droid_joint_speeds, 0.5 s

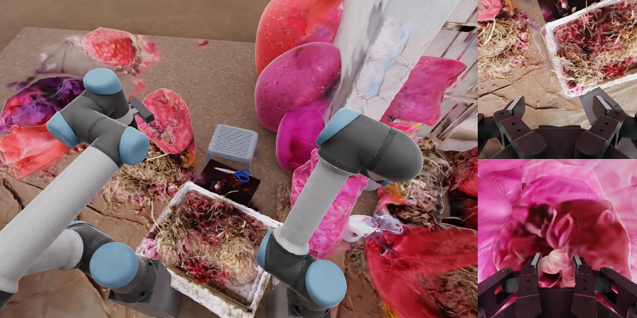R joints -211 -54 110 -146 -90 -56, 561 -477 541, 1 0 -100, 42 -91 1, 36. L joints -203 -117 116 -90 -89 19, 330 309 904, 2 1 -100, -67 -75 -2, 85. Camera -171 -45 1630, 57 2 -82, 8 -100 3

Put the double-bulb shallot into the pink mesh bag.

[0.00, -0.01, 0.00, 0.01, 0.00, 0.00, 0.34, 0.00, 0.00, 0.00, 0.00, 0.00, 0.00, 0.00]
